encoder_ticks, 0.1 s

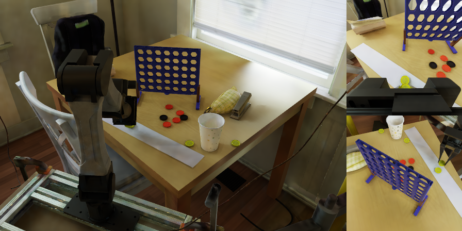R joints 18 98 36 25 0 0, 374 121 40, 76 25 -60, 31 -95 1, 27. Camera -405 -364 726, 75 30 -59, 37 -93 0
2254,3160,2458,2330,2051,2045,27

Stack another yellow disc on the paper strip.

2253,3216,2503,2358,2051,2046,12
